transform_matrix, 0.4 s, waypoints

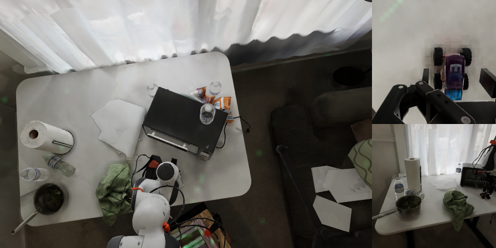R 336 -242 38, -1 0 -100, 68 -73 0, 73. Camera 261 -321 1553, 17 -7 -98, -52 -85 -2
matrix: 0.733 0.680 -0.007 0.336 0.680 -0.733 -0.003 -0.242 -0.007 -0.002 -1.000 0.038; gripper: 0.073

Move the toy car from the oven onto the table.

matrix: 0.735 0.678 0.003 0.336 0.678 -0.735 -0.001 -0.242 0.002 0.003 -1.000 0.117; gripper: 0.088
